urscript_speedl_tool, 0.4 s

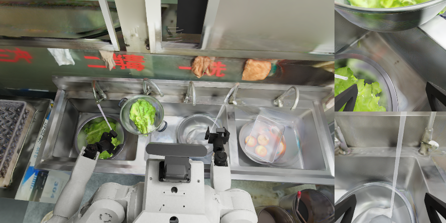R 298 1225 471, 6 32 95, 100 -2 -6, 89. L -301 1277 413, 47 71 53, 72 4 -70, 89. Camera 1310, 0 90 43, 100 0 0

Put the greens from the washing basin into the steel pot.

speedl(in_tool([0.000, 0.000, 0.000, 0.00, 0.00, 0.00]), a=5) # right
rq_move(3) # right
speedl(in_tool([-0.018, -0.020, 0.006, -0.41, -0.10, 0.55]), a=5) # left
rq_move(2) # left
